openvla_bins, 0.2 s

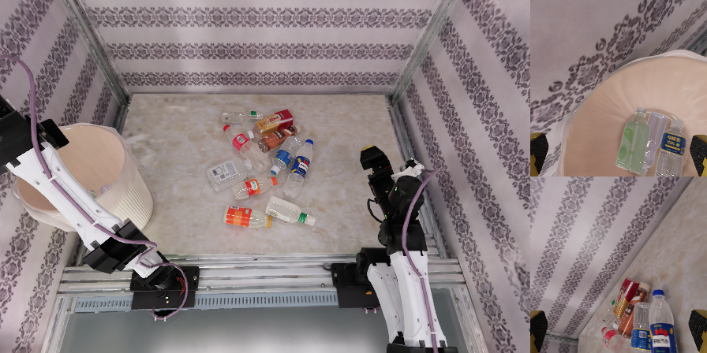R 297 -47 823, -9 -77 64, 49 52 70, 92. L -532 -61 660, -58 1 81, 67 -55 49, 92. Camera 950, 2 -49 -87

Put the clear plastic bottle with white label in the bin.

128 128 128 128 128 128 255 128 128 128 128 128 128 255
